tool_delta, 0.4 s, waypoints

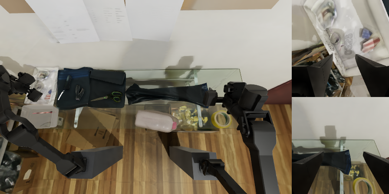R 313 577 212, 0 64 77, 100 1 0, 85. L -711 768 290, -25 94 23, 80 34 -49, 47. Camera 861, -2 95 30, 100 2 0

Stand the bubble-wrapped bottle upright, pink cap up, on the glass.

R446455522521483465500 L500500500500500500501
